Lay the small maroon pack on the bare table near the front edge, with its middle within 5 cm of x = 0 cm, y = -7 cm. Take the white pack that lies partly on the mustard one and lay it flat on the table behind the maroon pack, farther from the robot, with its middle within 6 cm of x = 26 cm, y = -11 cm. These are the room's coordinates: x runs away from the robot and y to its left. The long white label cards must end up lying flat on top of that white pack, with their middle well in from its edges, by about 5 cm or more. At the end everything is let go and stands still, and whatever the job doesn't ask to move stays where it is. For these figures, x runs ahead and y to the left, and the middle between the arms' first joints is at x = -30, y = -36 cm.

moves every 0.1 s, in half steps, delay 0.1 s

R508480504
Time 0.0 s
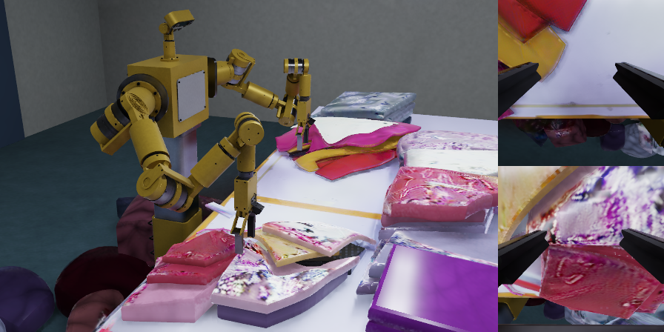C520 R499691590499600501469501405091e454639568 L560690820501600502465502406091e548643862

R512462504
R512470504
R503490503e501482491
Re493488487
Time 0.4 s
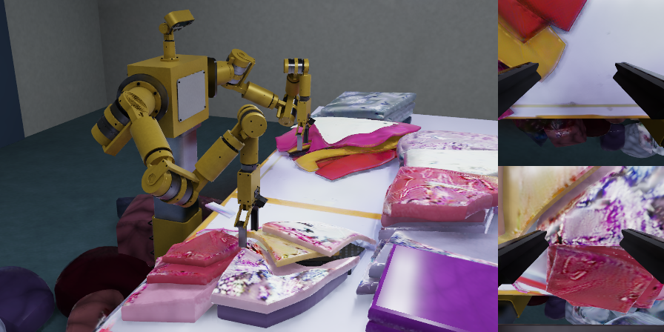C520 R501686591500600501469501405091e457636569 L560690820501600502465502406091e548643862

R494500494
R495500498
R495502498
hold
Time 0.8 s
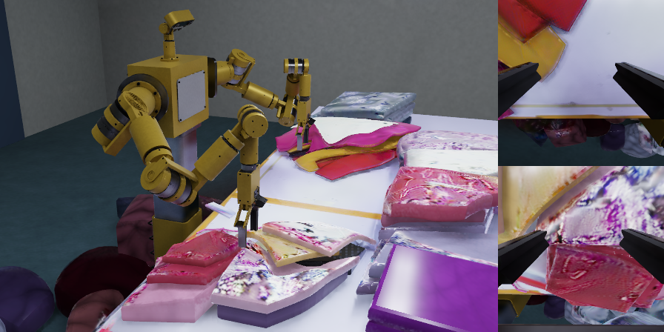C520 R501686591499600501469501405091e457635569 L560690820501600502465502406091e548643862

hold
R517500505501500497500e506498504
R563502522506500492500e521500518
R616502542510498481500e538498535
R662498557512496474500e553494553
R687496561509494471500e564486568
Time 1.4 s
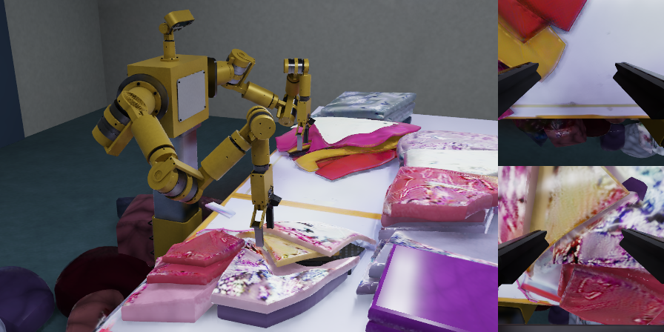C520 R518687595509599506470508405091e461634573 L560690820501600502465502406091e548643862

R698492564503490471500e570478579
R695490560494486472500e571468587
R679486558489484474500e565462589
R653484550484482478500e555460584
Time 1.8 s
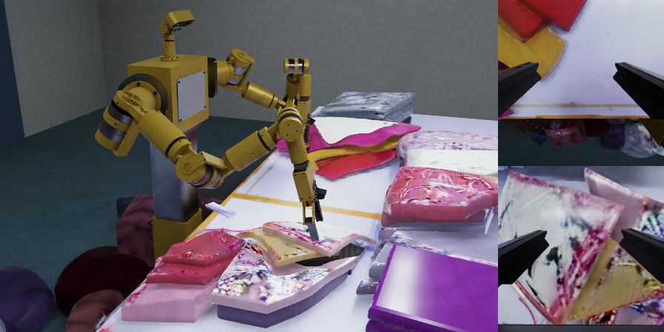C520 R563686606531595504481511402091e476629590 L560690820501600502465502406091e548643862

R623482543481482481500e543462574
R589484535482484485500e531468557
R550488523488490491500e516480535
R519494510e507490514
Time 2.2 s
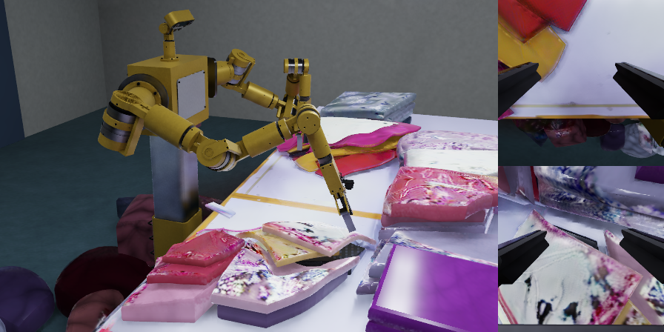C520 R582683612540591497491501400091e482623602 L560690820501600502465502406091e548643862

R504498505
hold
hold
hold
R508510504500500500460
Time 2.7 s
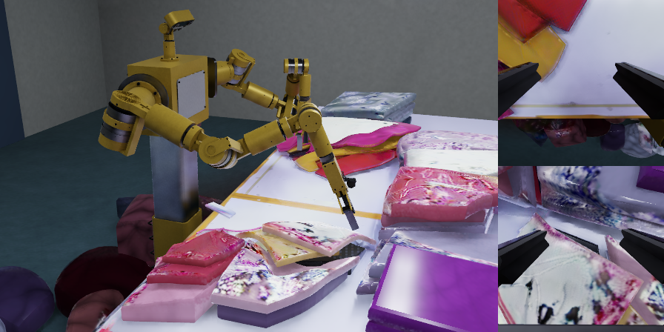C520 R583683613541591497492500400091e483622603 L560690820501600502465502406091e548643862

R513520506501500502460
R514522510503498501460
R515520512502498499460
R514524510500500500460
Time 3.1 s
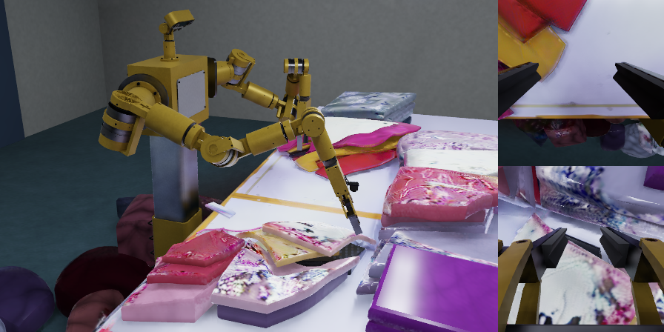C520 R586686614541591497493500400040e484621605 L560690820501600502465502406091e548643862

R512522509500500500467
R505522507501500502486
R501526502
R501526502
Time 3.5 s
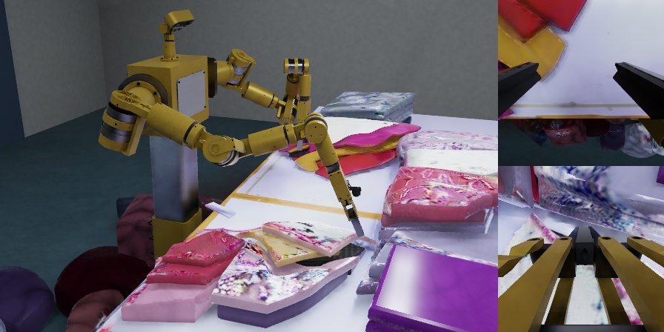C520 R588691615541591497493500400000e485622608 L560690820501600502465502406091e548643862

R500526500
R498528501
R498522501
R494520502
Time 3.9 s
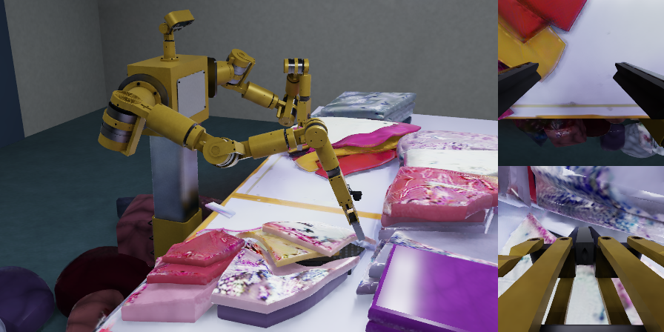C520 R589695615541591497493500400000e484623608 L560690820501600502465502406091e548643862

R493520505
R486514507
R478506510
R476502511
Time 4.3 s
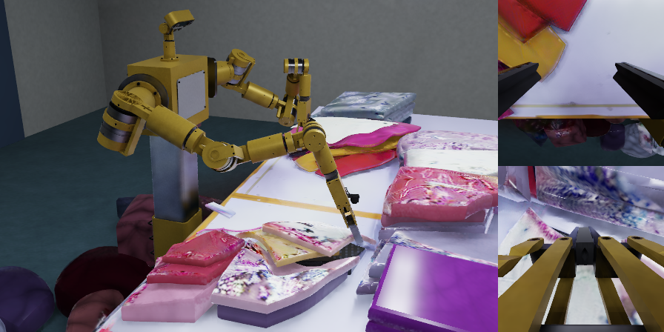C520 R587697617541591497493500400000e483627607 L560690820501600502465502406091e548643862

R474502511
R481502507
R479504507
R476502511
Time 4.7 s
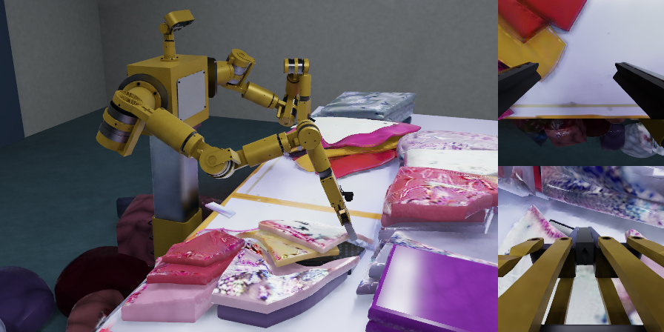C520 R583696619542591497493500400000e481631605 L560690820501600502465502406091e548643862

R480502509
R480502509
R477502512
R482502509
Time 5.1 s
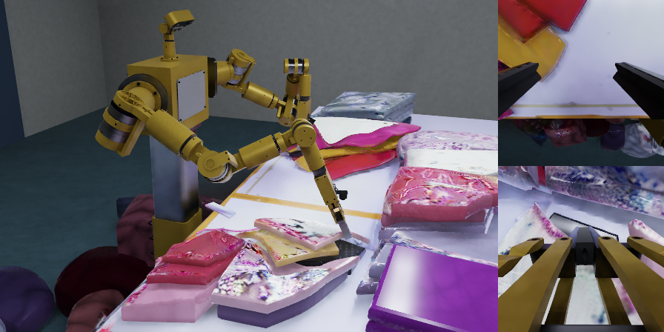C520 R579696621542591497493500400000e479634604 L560690820501600502465502406091e548643862

R480502509
R476500511
R479502507
R480502509
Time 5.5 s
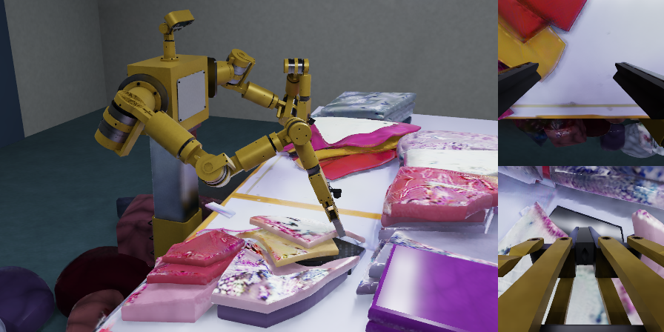C520 R575696624542591497493500400000e478636602 L560690820501600502465502406091e548643862

R476502511
R482502509
R496486499
R507468495
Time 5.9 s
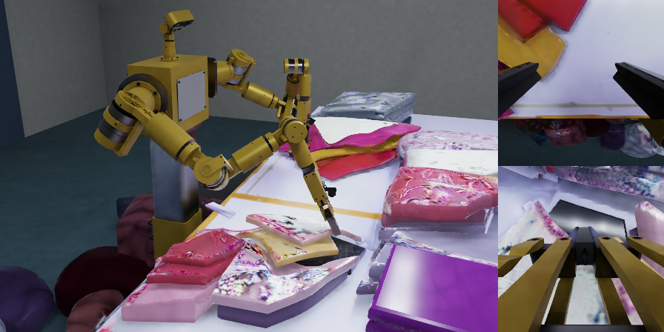C520 R571695625541591497493500400000e477637602 L560690820501600502465502406091e548643862

R509442497500500500540
R506424500499500498540
R501416502501500497540
R495416504501500497540
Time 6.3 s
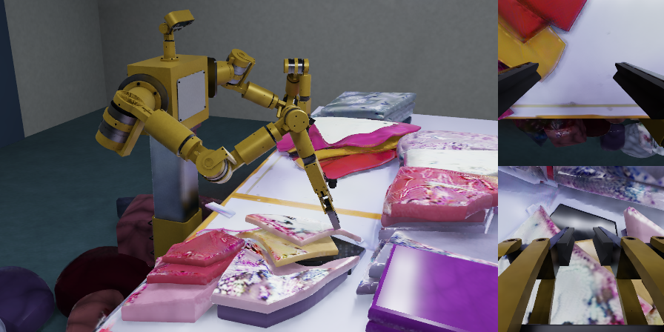C520 R570686624540592497493500400033e479632602 L560690820501600502465502406091e548643862

R499448503499500498530
R503482501499500498518
R501498502500500500505
hold
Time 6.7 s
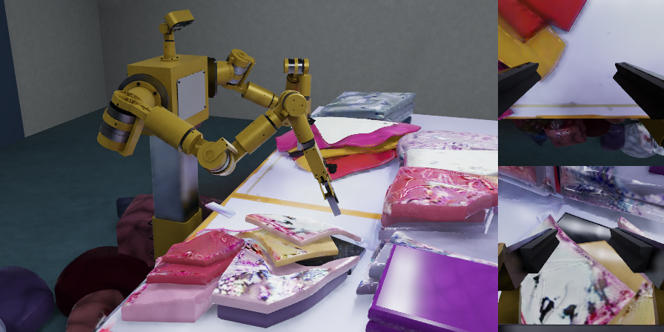C520 R571676625542591497493500400069e481627602 L560690820501600502465502406091e548643862

hold
R501498496500498500500e499498496
R498490484496494499500e497492486
R496480465489488498500e495482474
R496472446482482498500e492472460
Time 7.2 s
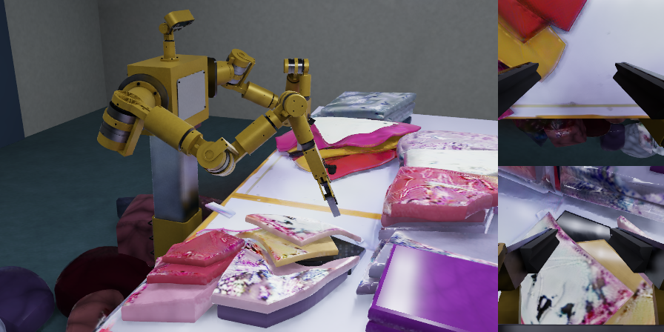C520 R570676623541591497496498400069e481626600 L560690820501600502465502406091e548643862

R491464427477476500500e488460447
R484456412473472501500e482452436
R476452396471470502500e475446428
R465450383468468505500e464440422
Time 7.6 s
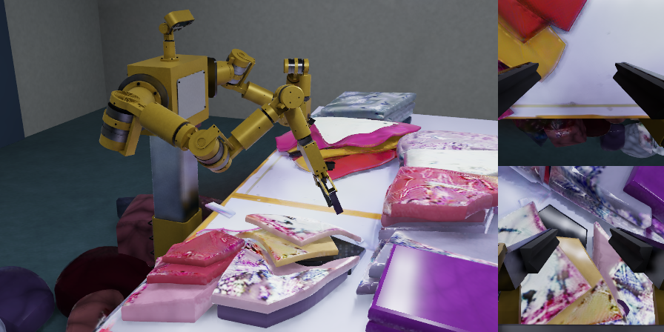C520 R567669609542590490517481403069e478618589 L560690820501600502465502406091e548643862

R448452372467468509500e454436417
R433454365469468513500e442434414
R416460358470468517500e429434413
R399468358473468520500e415438415
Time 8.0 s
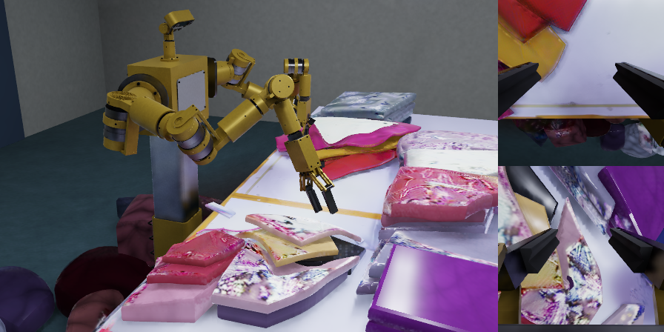C520 R555661585538590480544463418069e467606572 L560690820501600502465502406091e548643862

R384476363478468523500e403444418
R366488371483470525500e393450425
R352498387490472527500e385460432
R343508405497472529500e380470443
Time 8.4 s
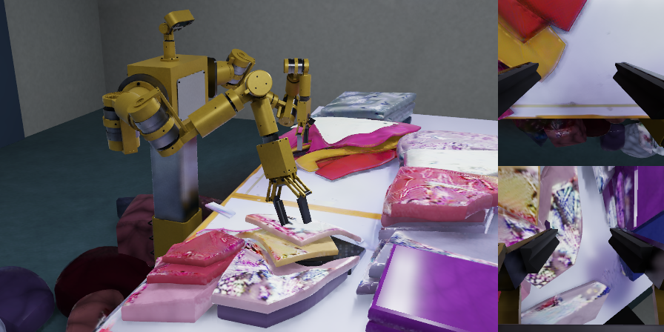C520 R530658560528593475571463440069e448596557 L560690820501600502465502406091e548643862

R339520428503472527500e377482452
R338528451511474524500e374496462
R345536474518474521500e377506471
R355540498523474517500e383516480
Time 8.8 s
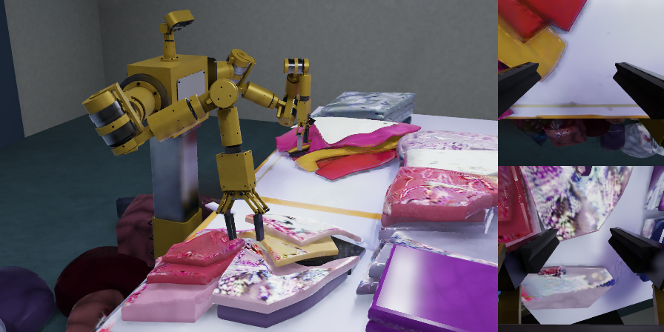C520 R497664548513598484589481458069e424593547 L560690820501600502465502406091e548643862

R366540518526476512500e392526487
R382538533526476508500e401532495
R397538545527478505500e413534501
R414534550527480503500e425534505
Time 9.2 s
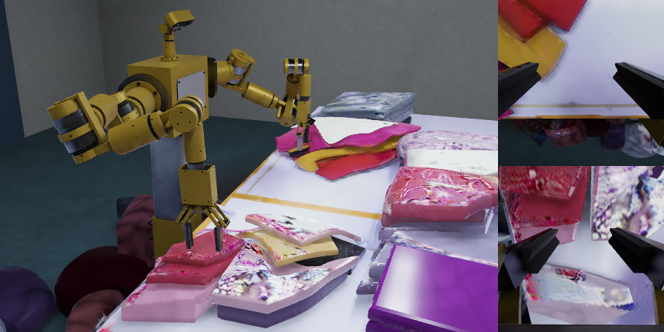C520 R470672554505600504597496476069e403598545 L560690820501600502465502406091e548643862

R430528548524484502500e439532507
R450520543521486499500e453528506
R469512532516490497500e466524506
R483506519509496497500e480516505
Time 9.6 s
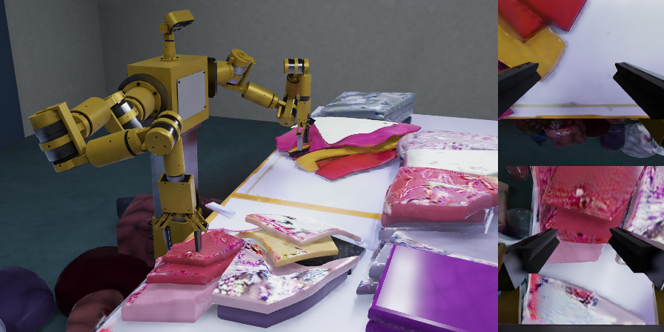C520 R457677563502598521599500489069e391603546 L560690820501600502465502406091e548643862

R494502508e492506503
hold
hold
hold
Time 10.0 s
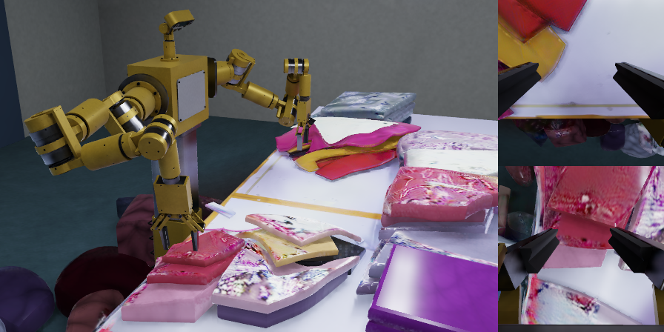C520 R455678565503597524599499490069e389605546 L560690820501600502465502406091e548643861

hold
L501502497e501500497
L506506492501500497500e502500493
L512512485505502496500e503502484
L515520478508504493500e506502475
L520526467509506490500e506502468
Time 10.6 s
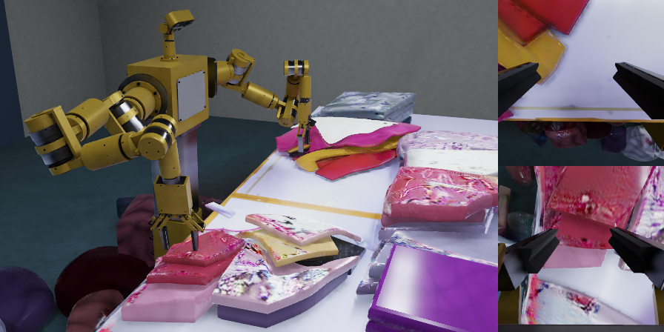C520 R455678565503597524599499490069e389605546 L562692818503600504465505406091e548644859

L527530461511508488500e508504461
L532532453512510485500e507504453
L536534445513514483500e507504447
L539534437514518478500e507504440
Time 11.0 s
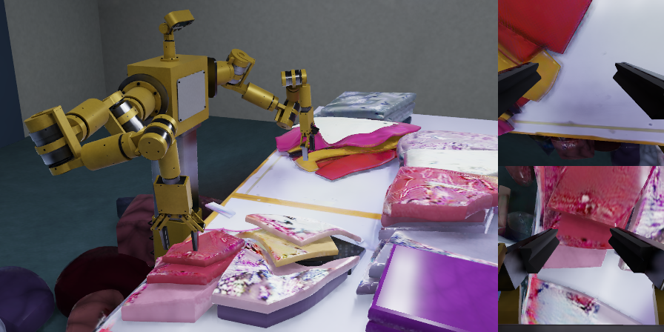C520 R455678565503597524599499490069e389605546 L568698809514598512461516409091e549644851

L542532426514522474500e503506435
L542528415513526470500e501506430
L541522405511530466500e497506427
L539516393511534464500e494504424
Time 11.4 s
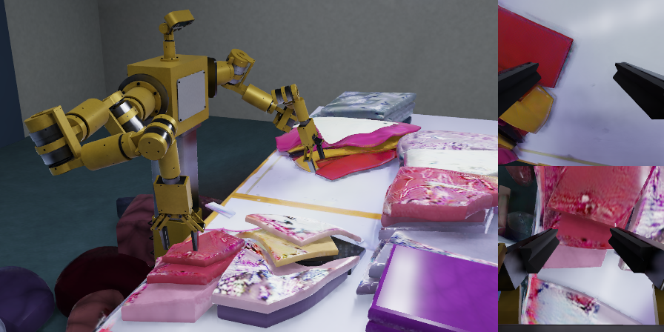C520 R455678565504597524599499490069e389605546 L578704794536592517452533419091e550645838

L531508377510540463500e491504420
L522498363509544459500e486504418
L507492351506550458500e480504420
L488484341504554458500e477504423
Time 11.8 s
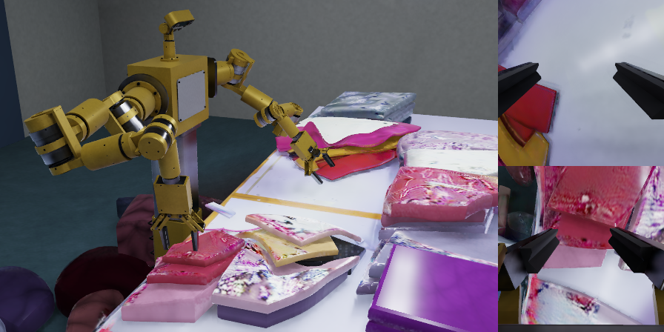C520 R455678565504597524599499490069e389605546 L585705767565576507444553437091e547646822

L467478335504556458500e473504425
L443476331503558461500e470502426
L420476333501560461500e469502430
L402476342500560464500e467502435
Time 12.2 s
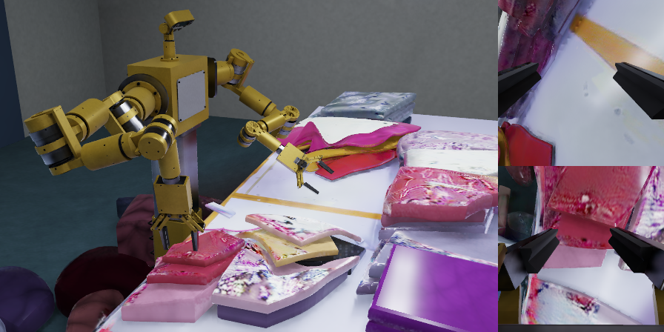C520 R455678565504597524599499490069e389605546 L577700733581553477442572462091e542647808

L383478355501560466500e467502442
L371482369499558468500e466502446
L365488388500554470500e466502451
L366494409501550472500e468502456
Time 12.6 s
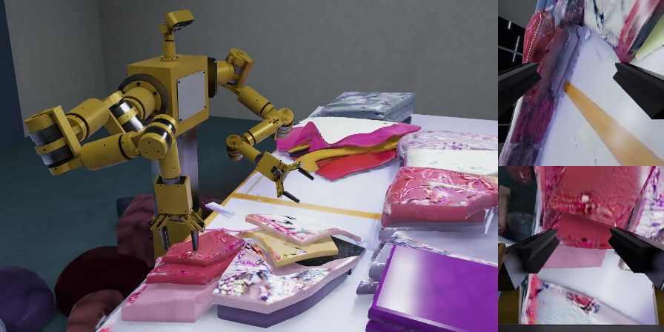C520 R455678565504597524599499490069e389605546 L553695704575533443450586485091e536647796

L373498428500544477500e472500463
L386500447500538481500e477500472
L406502461501532485500e482500479
L432504475500522489500e488500485
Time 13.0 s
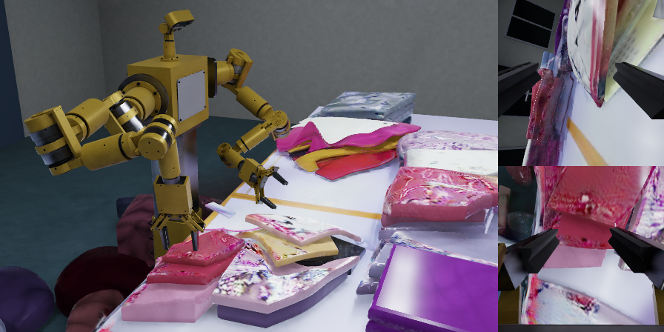C520 R455678565504597524599499490069e389605546 L529695690558523422462593499091e530648790

L462502488501512496500e492500490
L483502495e497500497
hold
hold
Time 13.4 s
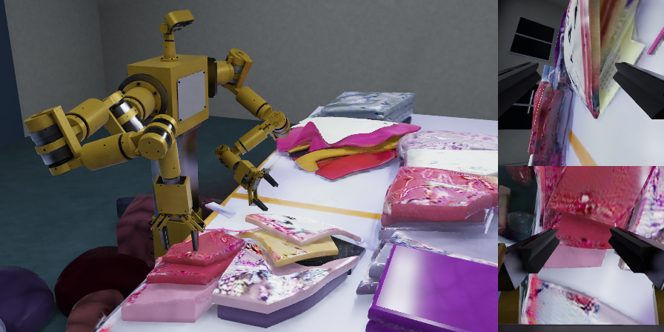C520 R455678565504597524599499490069e389605546 L522695687553521418465594502091e529648788

hold
hold
L509504495500502500471
L520506491500504500471
L528506490500504500480
